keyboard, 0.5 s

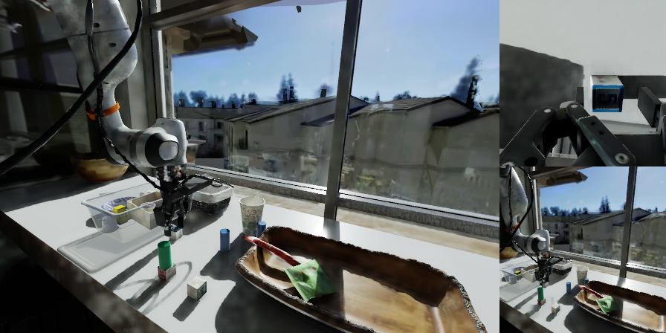R -234 358 640, 0 100 -2, -37 -2 -93, 58. Camera 389, 1 22 98, 100 -2 0

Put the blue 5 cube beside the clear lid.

> f6
